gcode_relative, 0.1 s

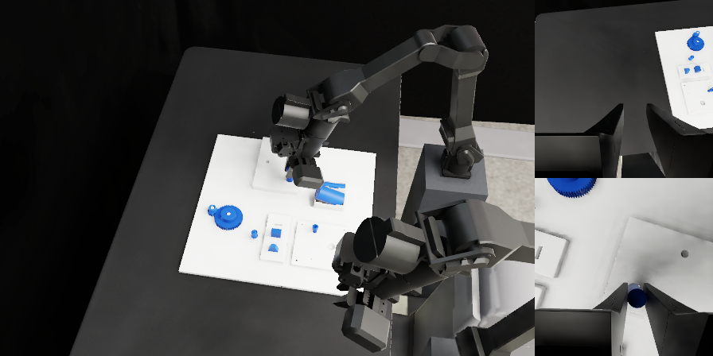R 381 -146 50, 36 10 -93, 26 -97 0, 12. L 265 270 294, 56 -7 -82, -14 -99 -1, 22. Camera 321 694 1096, 8 -61 -79, -99 -13 0

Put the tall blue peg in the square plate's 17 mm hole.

T1 G91 G1 X-0.1 Y0.0 Z6.2 A0.0 B0.0 C0.0 S6.2
T2 G91 G1 X0.0 Y0.0 Z0.0 A0.0 B0.0 C0.0 S21.2
